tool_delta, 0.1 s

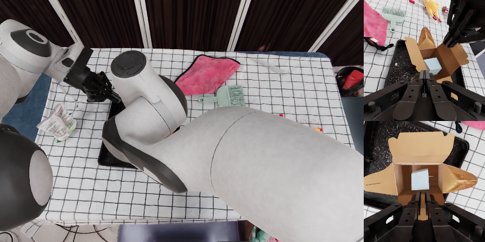R -97 684 271, 0 100 3, 97 -1 24, 8. L -216 669 355, 72 65 -24, -6 -28 -96, 1. Camera 853, 1 93 38, 100 -1 0

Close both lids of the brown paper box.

R440517489501497498501 L500500500500500500499
